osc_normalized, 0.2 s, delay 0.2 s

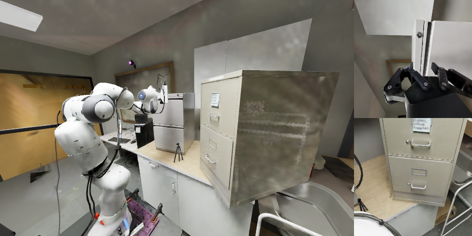R 642 106 660, 98 17 -5, -5 0 -100, 59. Camera -182 -539 686, 82 53 -23, 53 -84 -4

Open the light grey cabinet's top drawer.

[0.081, 0.009, -0.004, 0.000, 0.000, 0.000, -0.44]
